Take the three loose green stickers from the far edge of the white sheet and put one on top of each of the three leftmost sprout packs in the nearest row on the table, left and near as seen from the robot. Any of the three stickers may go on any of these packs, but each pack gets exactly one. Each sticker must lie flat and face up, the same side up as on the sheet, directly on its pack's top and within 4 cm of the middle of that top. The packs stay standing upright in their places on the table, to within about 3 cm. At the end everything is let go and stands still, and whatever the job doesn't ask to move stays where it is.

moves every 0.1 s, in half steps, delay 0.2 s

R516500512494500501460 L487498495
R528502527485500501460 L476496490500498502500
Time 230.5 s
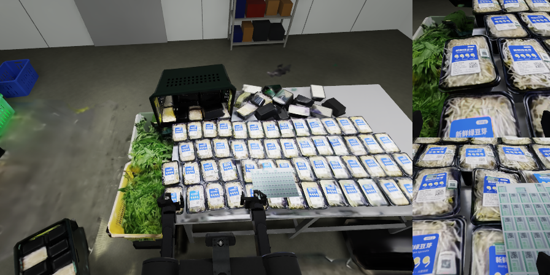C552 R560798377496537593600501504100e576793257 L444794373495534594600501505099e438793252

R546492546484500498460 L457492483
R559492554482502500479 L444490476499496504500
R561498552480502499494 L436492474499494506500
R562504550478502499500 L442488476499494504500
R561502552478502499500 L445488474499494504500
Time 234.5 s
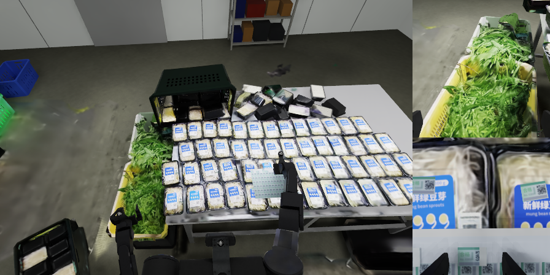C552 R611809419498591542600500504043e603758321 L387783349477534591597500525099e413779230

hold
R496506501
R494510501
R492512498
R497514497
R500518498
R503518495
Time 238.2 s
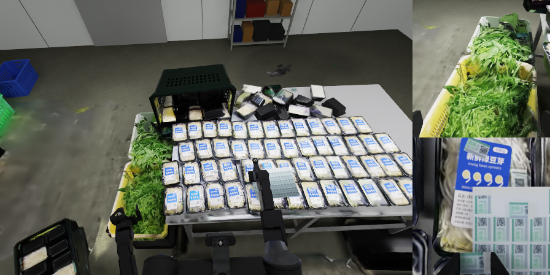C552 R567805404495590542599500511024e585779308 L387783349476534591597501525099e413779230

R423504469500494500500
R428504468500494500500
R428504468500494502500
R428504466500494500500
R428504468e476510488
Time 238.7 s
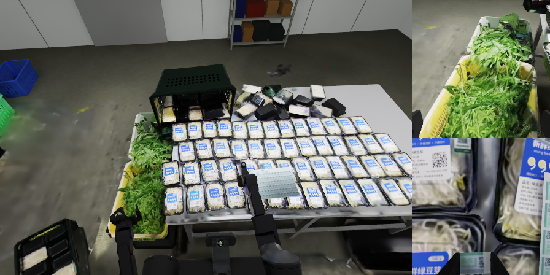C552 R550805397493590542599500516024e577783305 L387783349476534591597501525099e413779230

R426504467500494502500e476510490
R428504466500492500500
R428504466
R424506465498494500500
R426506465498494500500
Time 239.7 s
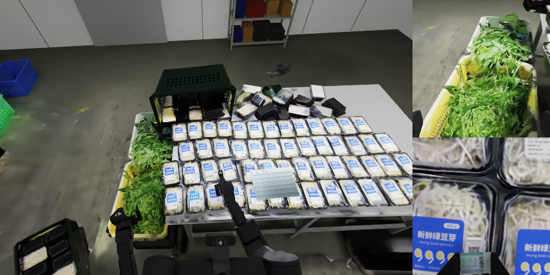C552 R517806385491590542598499522024e562787302 L387783349476534591597501525099e413779230

R472526481e500500500
R481526485e507498504
R492526490
R507526496
R509528496
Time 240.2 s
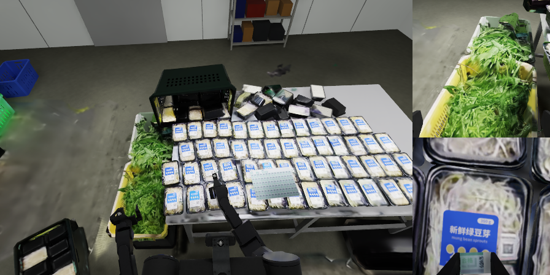C552 R509808382490590542597500523024e560787302 L387783349476534591597501525099e413779230

R510530494e523496506
R510528494e525496506
R514524495497498495500
R508514500
R506510499
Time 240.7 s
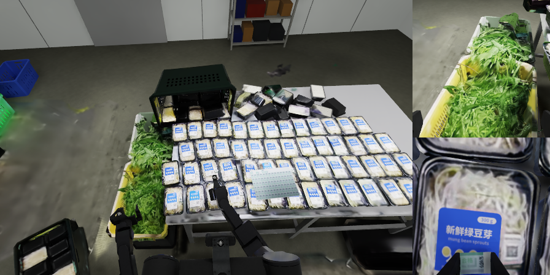C552 R509812381490590541597500523024e562787302 L387783349476534591597501525099e413779230

R506510499
R506508499
R506508499
R508506500
R504504499
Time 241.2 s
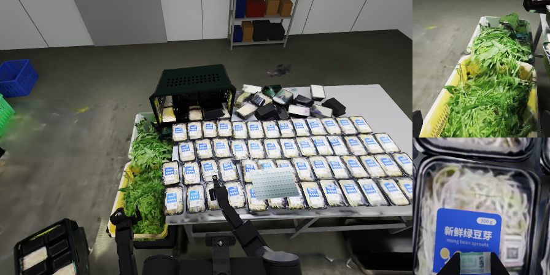C552 R509813381490591541597500523024e562787302 L387783349476534591597501525099e413779230

hold
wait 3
R500506500
R500510500
R500508498500500498519
R500506498500500500519
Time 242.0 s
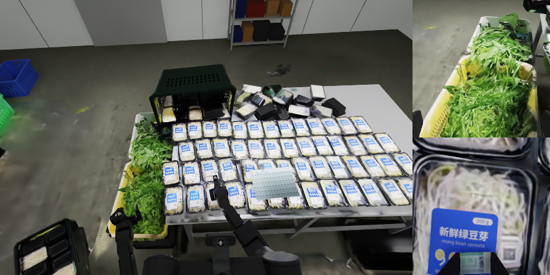C552 R510814381490591541597500523024e563786302 L387783349476534591597501525099e413779230

R500504498500500500511e514494510
R502502499e516492512
R507478504
R507454506
R519436515504502501500
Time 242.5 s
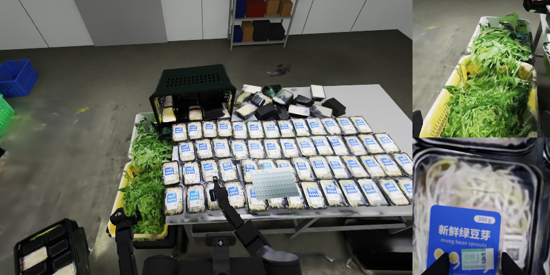C552 R510815380490591540597500524042e565786304 L387783349476534591597501525099e413779230

R537428526506504499500
R558446533506506499500
R569462537506508501500e554478522
R572476532501508502500e559478519
R576482535504506499500
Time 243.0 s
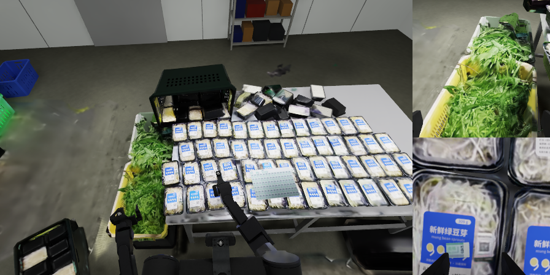C552 R516804384491591540597499523042e569783308 L387783349476534591597501525099e413779230

R568486533504506501500
R571492530502508500500
R574492533500508502500
R578496534500508502500e554472513
R580498536500508500500e554470513
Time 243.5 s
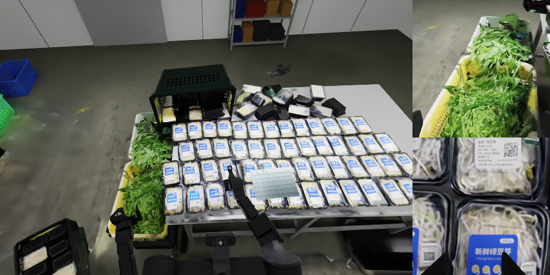C552 R534802392493591541598499519042e582778310 L387783349476534591597501525099e413779230

R582498534501508496500
R571500530500508500500
R571500530498508500500
R580496534500508500500
R580494536500508500500e544466513
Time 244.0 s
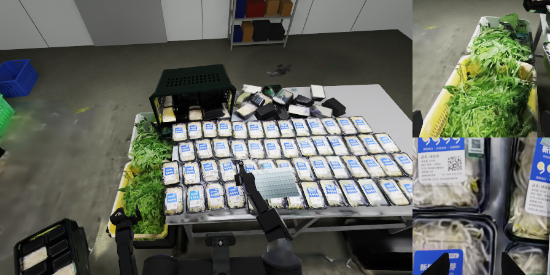C552 R549802398494591541599499516042e591773312 L387783349476534591597501525099e413779230

R581498530500510500500e542466512
R583498533501508496500
R573504528498506500500
R571504528498508501500
R581500530498510500500
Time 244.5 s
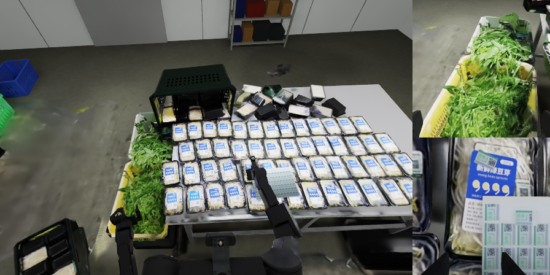C552 R567802407496590543599499512042e600766314 L387783349476534591597501525099e413779230

R583498533498510500500
R581500532500510500500
R575504529500510502500
R567508520498508501500
R554508515498508501500
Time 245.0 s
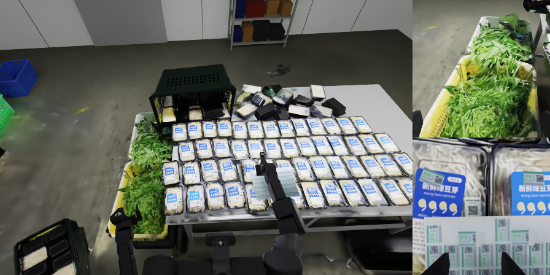C552 R584802415498591542600498508042e604760318 L387783349476534591597501525099e413779230

R538514511500506502500
R527520509
R522522503
R517516504
R509510504
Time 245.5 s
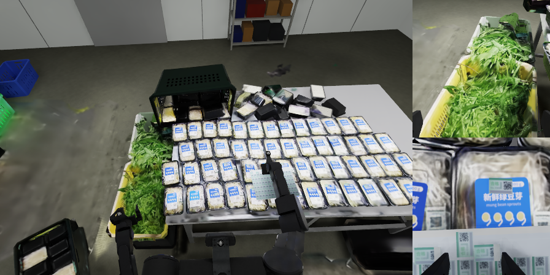C552 R592807417499591542600498506042e605757320 L387783349476534591597501525099e413779230

R503510503
R500512502
R500514500
R498510500
R494508501
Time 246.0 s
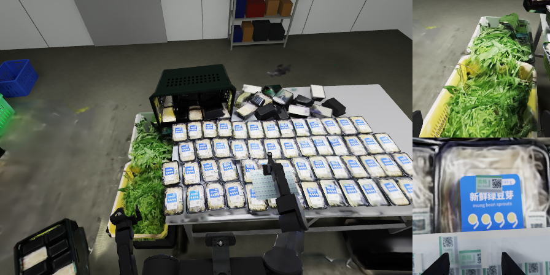C552 R595809418500591542600498505042e605757320 L387783349476534591597501525099e413779230

R494506501
R494506501
R494504501
R494502501
R494502501
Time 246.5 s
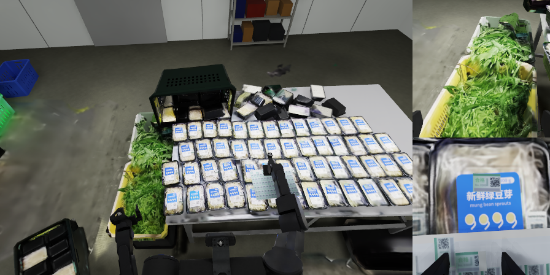C552 R595811418500591542600498505042e605757320 L387783349476534591597501525099e413779230

R494502501
R494500501
hold
hold
hold
hold
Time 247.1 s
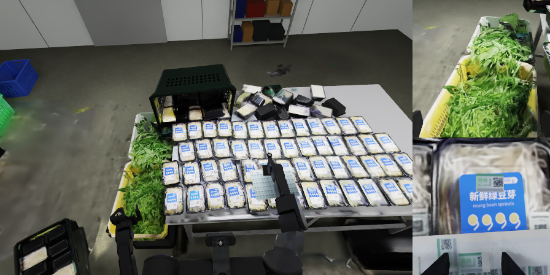C552 R594811418499591542600499505042e604757320 L387783349476534591597501525099e413779230

R498504500
R500508500
R498510500
R500512498
R502510499
R502508499
R502506499
R500504498
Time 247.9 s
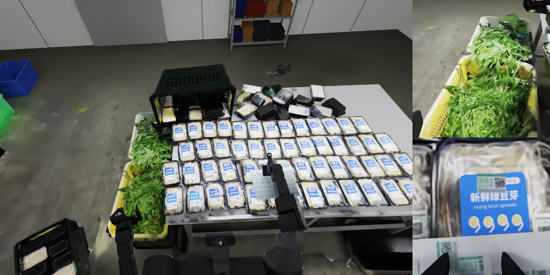C552 R594812418499591542600499504042e604757320 L387783349476534591597501525099e413779230

hold
hold
R500500498499500498479
R502498499499500498479
R500496502500500498490
hold
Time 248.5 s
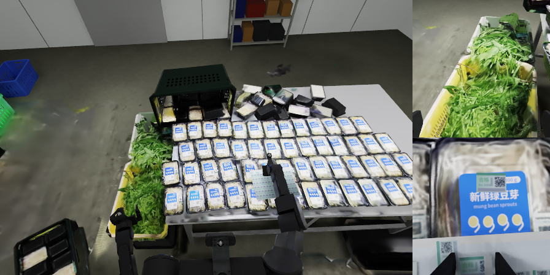C552 R594812418499591542600499505025e604757321 L387783349476534591597501525099e413779230

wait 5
R492482498
R487464495
R459464490504494501500
R443476480504492501500
R437490470500490500500
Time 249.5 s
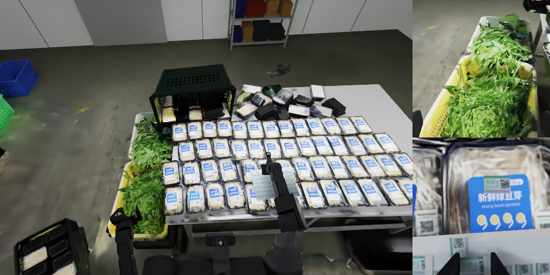C552 R591808418499591542600499504025e604758320 L387783349476534591597501525099e413779230

R429494472501490502500
R421494477502490500500
R422500473502488500500
R423502471501488502500
R429502470500490500500
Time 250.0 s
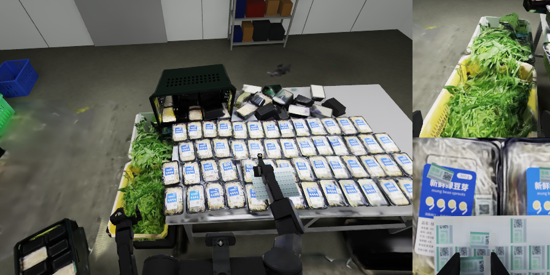C552 R576805412497590542599499511025e601763317 L387783349476534591597501525099e413779230

R429502472500490500500
R424500473500490502500
R425502469500490502500
R427504470502490500500
R427504470500490500500
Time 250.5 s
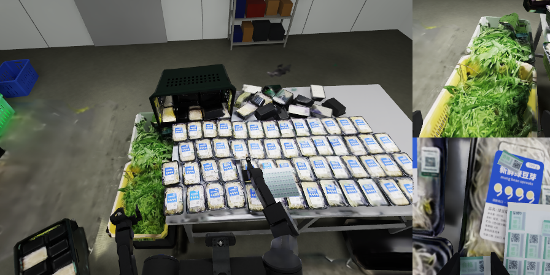C552 R558805406493591542598499518025e596768316 L387783349476534591597501525099e413779230

R427504470500492502500
R429500472501492502500
R428504468500490502500
R428504468498490500500e476508504
R429504470498490500500e478504507
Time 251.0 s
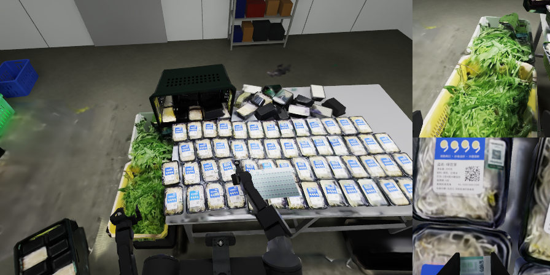C552 R539805400490590542597499525025e588772316 L387783349476534591597501525099e413779230

R429500472500490500500
R428498474501492502500
R426498474501490502500
R429502470500490502500
R429506468498490501500
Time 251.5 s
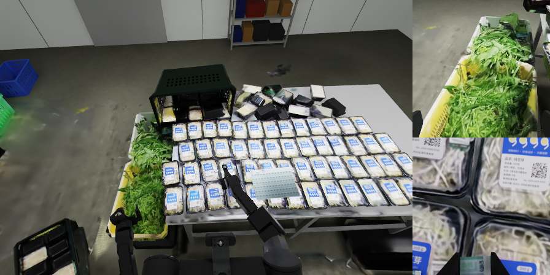C552 R523805394487590541595499531025e581774317 L387783349476534591597501525099e413779230

R431506469498492500500e469502509
R429504468498492500500e469500511
R431502471500490500500
R429494479501490502500
R431496477500490500500
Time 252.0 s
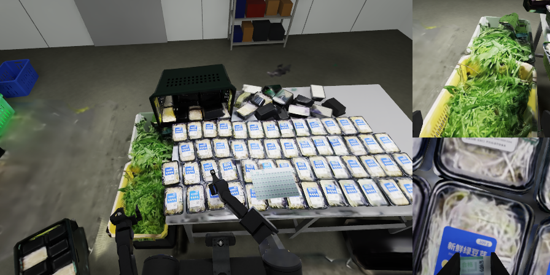C552 R506807387485591539592499538025e572775319 L387783349476534591597501525099e413779230

R433500478500492500500
R435502480500494500500
R437508479498494500500e461490515
R445512480e467488517
R458510488499494498500
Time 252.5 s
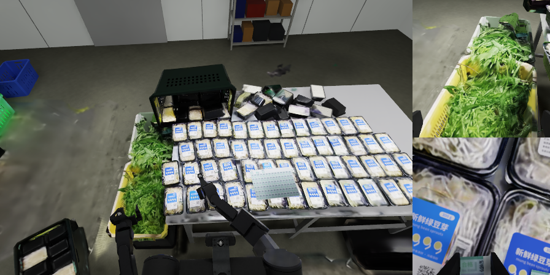C552 R488806380481590538589500545025e561776320 L387783349476534591597501525099e413779230

R466508490
R477508492
R486516497
R496522499e501490513
R500526498e505488514
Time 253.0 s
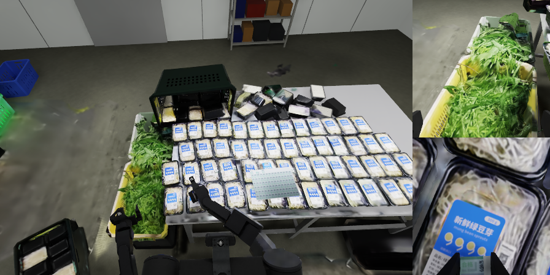C552 R478807377479591537588501548025e554774322 L387783349476534591597501525099e413779230

R504522501
R511520507
R510524502
R508524500
R509524498e510494509
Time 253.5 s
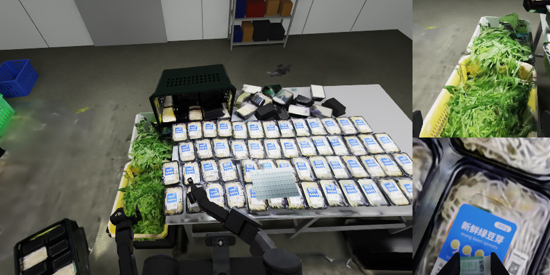C552 R476810377479590538588500548025e553773323 L387783349476534591597501525099e413779230

R509518498e510492509
R514510503
R518504511
R515506508
R513504507
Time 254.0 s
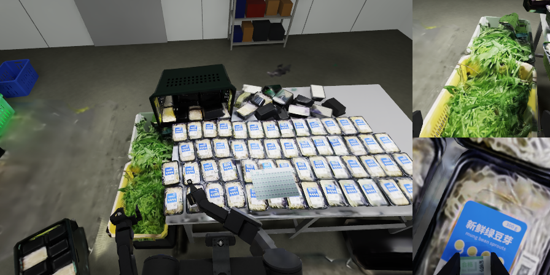C552 R475813375479591537587501549025e553773324 L387783349476534591597501525099e413779230

R513504507
R513504507
R507504504
hold
hold
hold
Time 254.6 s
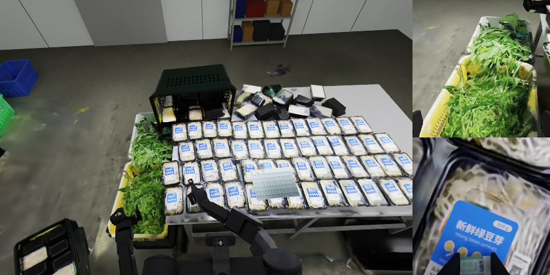C552 R476813376480591537588500548024e554772324 L387783349476534591597501525099e413779230

R500500500500500500519
R500500500500500500519
R500500500500500500511
hold
R504478501
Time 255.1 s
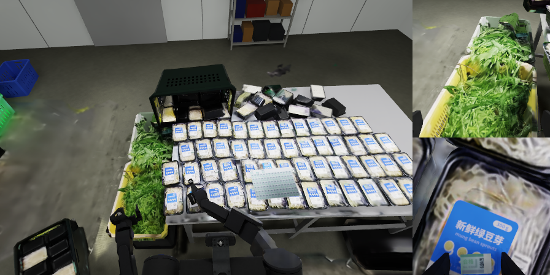C552 R476813376480591537588500548042e554772324 L387783349476534591597501525099e413779230

R506456501e515478524
R521440513504502501500e530470530
R536436521506502499500
R551460519504506501500
R561478521504506501500
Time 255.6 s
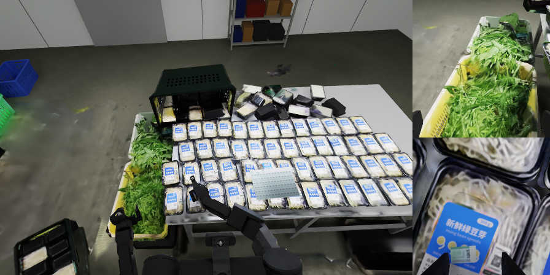C552 R481806379482591537589499545042e558769328 L387783349476534591597501525099e413779230

R565484522502508500500
R568486527501510502500e556482507
R563486528501508502500e553480509
R569484531505506497500
R562492523502506500500
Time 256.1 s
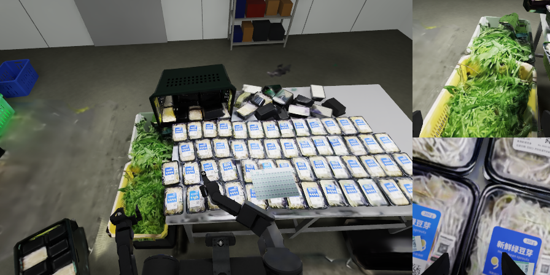C552 R497803384485591538592499538042e570766329 L387783349476534591597501525099e413779230

R562494523501508502500
R568494527502510500500
R568496525500508500500
R566496524500508502500e546480499
R570494527502510500500e546478499
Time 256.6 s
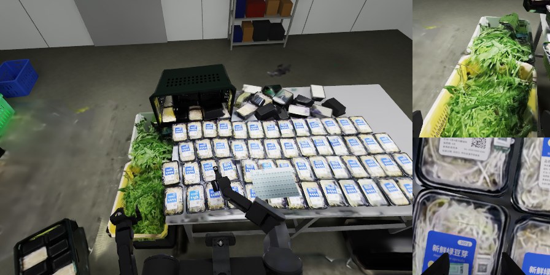C552 R514803391490591540595497532042e581763329 L387783349476534591597501525099e413779230

R572492532505510497500
R566496526502508499500
R568500525500510500500
R575498529500510500500
R577498531500510498500
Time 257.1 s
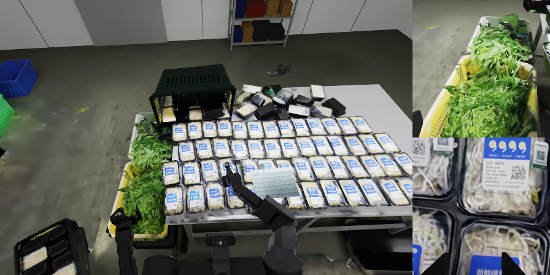C552 R530802397492591541597497525042e592759328 L387783349476534591597501525099e413779230

R575496531500512498500
R573496530500512500500
R573496530500510500500
R577498531500512498500
R577498531502512499500
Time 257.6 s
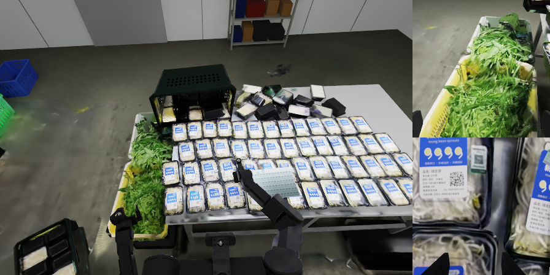C552 R549802404496591541598496517042e600755326 L387783349476534591597501525099e413779230

R573498530500510498500
R575500529500512498500
R575500531500512500500
R572506526500510500500
R566508524500508498500
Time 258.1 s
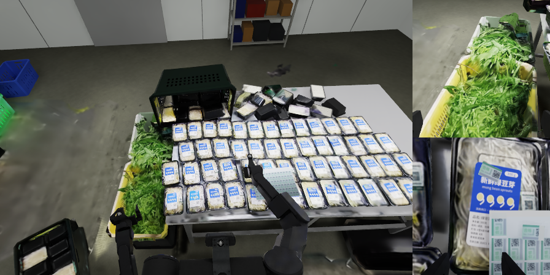C552 R565802411500591542599495510042e604752325 L387783349476534591597501525099e413779230

R550506516498506500500
R532514512
R522518510
R516524504
R510520502
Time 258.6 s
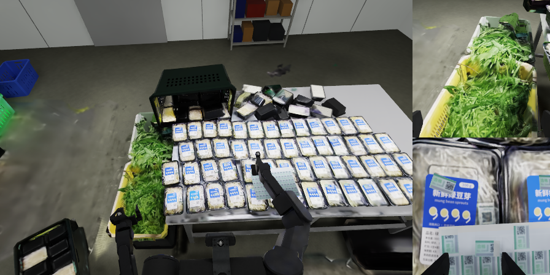C552 R577805415503591542600494506042e606749325 L387783349476534591597501525099e413779230

R502518500
R498518500
R492520498
R488520497
R486516497
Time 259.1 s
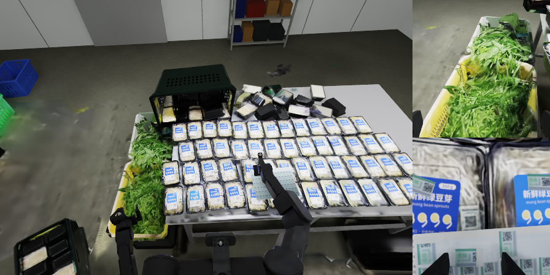C552 R581808417504590542600493504042e606749325 L387783349476534591597501525099e413779230

R487516495
R487516495
R487514495
R487514493
R487512493
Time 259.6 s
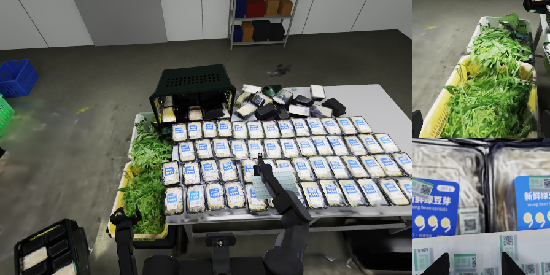C552 R581809417504590543600494504042e606750325 L387783349476534591597501525099e413779230

R487512493
R487512493
R489508495
R494502499
hold
hold
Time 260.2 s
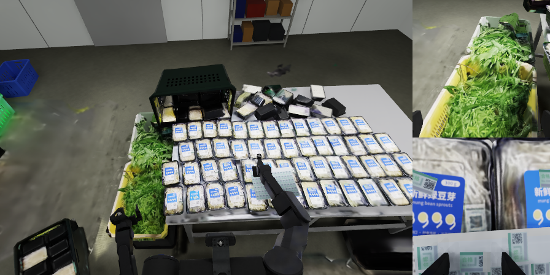C552 R579811416503591542600494505042e605751325 L387783349476534591597501525099e413779230

R498502500
R498506500
R500508500
R500510498
R504508499
R504508499
R502506499
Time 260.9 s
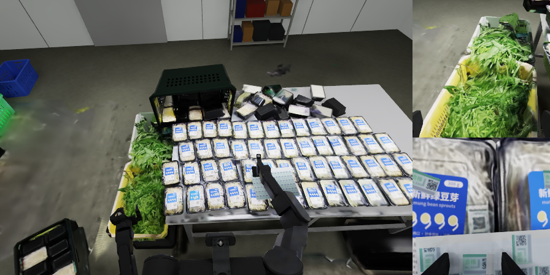C552 R579812416503591542600495505042e605751325 L387783349476534591597501525099e413779230

R502504499
R502504499
R502504499
R502504499
hold
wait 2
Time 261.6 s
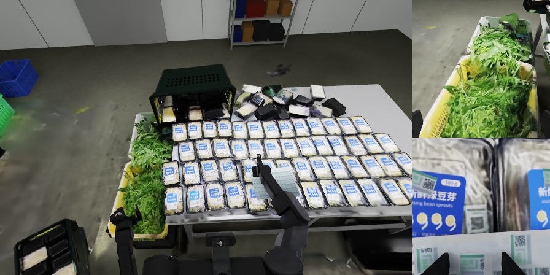C552 R579812416503591542600494505042e605751325 L387783349476534591597501525099e413779230

hold
R500498500500500500479
R500496500500500500479
R500496500500500500490
R500496502
R500496502
R500496502
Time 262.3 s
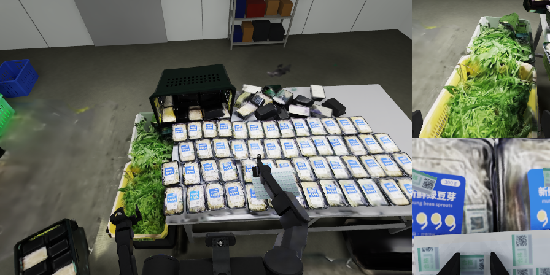C552 R579812416503591542600494505024e605751325 L387783349476534591597501525099e413779230

R500496502
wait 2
R492480498
R486464497
R457462492504490501500
R442470486506484501500
R437476480506482501500
R434492474504482501500
R431502471504480499500
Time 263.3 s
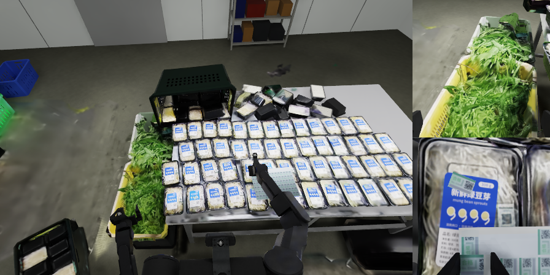C552 R570806415498590543599498510024e605751325 L387783349476534591597501525099e413779230

R429506472502480499500
R422504473502480500500
R418502474504478501500
R423502471504478501500e479524495
R423506469504478501500e477526494
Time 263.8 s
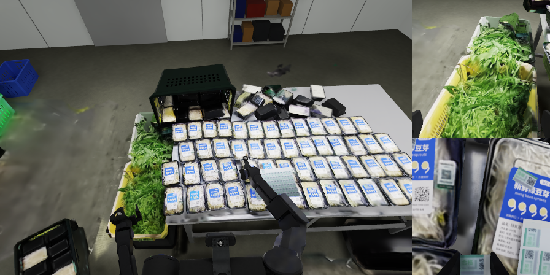C552 R554805409490589545597499523024e603754324 L387783349476534591597501525099e413779230

R419506470503480505500
R426498476503482503500
R427496478504482501500
R422502473504478501500
R423504471504478501500
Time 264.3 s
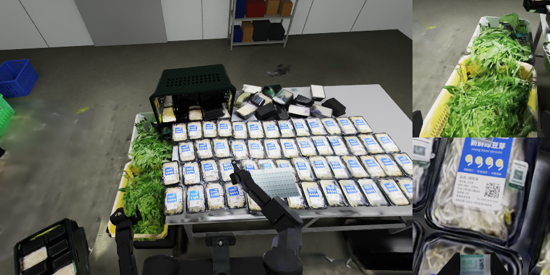C552 R535805403480587544592501540024e597759324 L387783349476534591597501525099e413779230

R427504472504480501500
R423506469504480501500
R425506469504480501500
R423506469504478501500
R425506471504480499500e463518501
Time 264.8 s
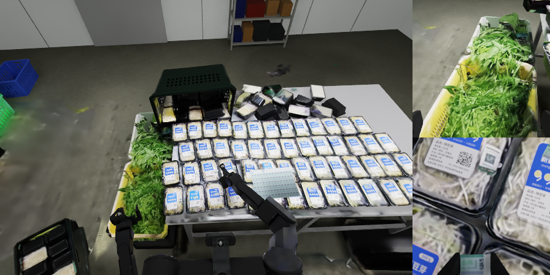C552 R519805398471586543585502553024e591761326 L387783349476534591597501525099e413779230

R427504472504480501500e460518503
R423504471501482504500
R432506473502484500500
R432506475504482499500
R430506475504480499500
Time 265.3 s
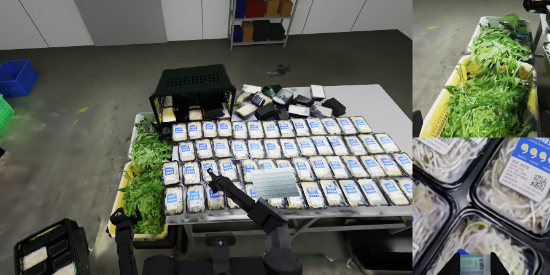C552 R499804391461583539574503567024e581764327 L387783349476534591597501525099e413779230

R431508477504482499500
R434504482504482499500
R432502483504482499500
R434500484504482499500
R434502482504482499500
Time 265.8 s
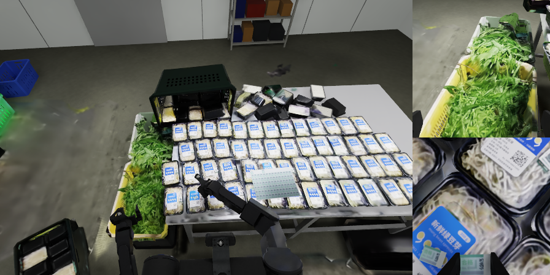C552 R483805385454582534563503577024e573765329 L387783349476534591597501525099e413779230

R432504481506482499500e452502505
R432504481506482499500e449500506
R433504480501484502500
R435508480502484499500
R436508484505484497500
